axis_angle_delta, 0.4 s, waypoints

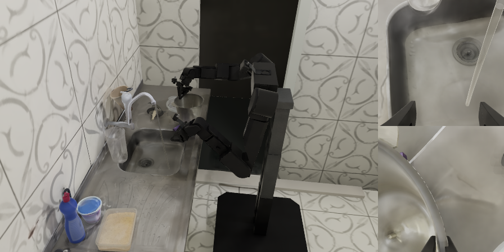R 479 -292 164, 28 50 -82, 71 -68 -17, 6. L 433 175 190, 76 -15 -63, -20 -98 0, 45. Camera 161 1562 1226, 11 -82 -56, -99 -14 0

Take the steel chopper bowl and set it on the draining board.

right position: -2.3 11.6 1.2; rotation: 0.02 -0.18 -0.98 9.7; gripper: 0.0
left position: -0.5 -7.8 4.4; rotation: -0.05 0.65 -0.75 17.6; gripper: 4.5
